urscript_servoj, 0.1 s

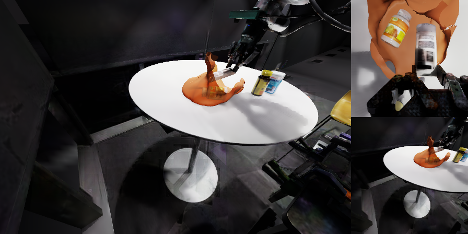R joints -6 19 2 -115 28 134 83, 617 9 106, 11 31 -94, 96 -28 2, 43. Camera 288 515 259, 65 -44 -62, -53 -85 4
servoj([-0.1094, 0.3251, 0.0287, -2.0152, 0.4930, 2.3374, 1.4406])
rq_move(129)

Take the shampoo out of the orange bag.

servoj([-0.1672, 0.3274, -0.0005, -1.9606, 0.4738, 2.2015, 1.3121])
rq_move(243)
